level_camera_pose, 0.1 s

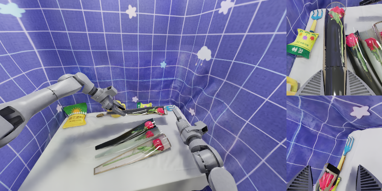R 221 477 539, -5 24 97, 37 91 -21, 96. L -140 477 586, 59 78 21, 20 11 -97, 48. Base. Camera 619, 0 51 86, 100 0 0
R555619385495524597537591479096 L465619397559578521520511403048 B500500500

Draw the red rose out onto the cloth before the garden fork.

R555619385495524597537590479096 L467616399558578522518513403004
